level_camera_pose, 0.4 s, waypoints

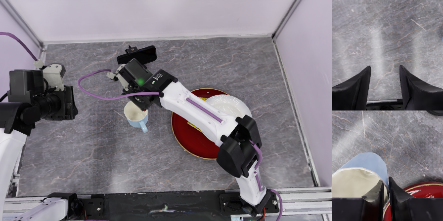R -98 708 328, -39 87 31, 61 -1 79, 7. L -325 634 273, 1 83 56, 100 1 -3, 45. Camera 848, -1 92 39, 100 1 0
R476677332461587531561499579007 L419658318501583556600501497045

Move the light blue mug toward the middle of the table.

R476687329464589526558500581000 L419658318501583556600501497046
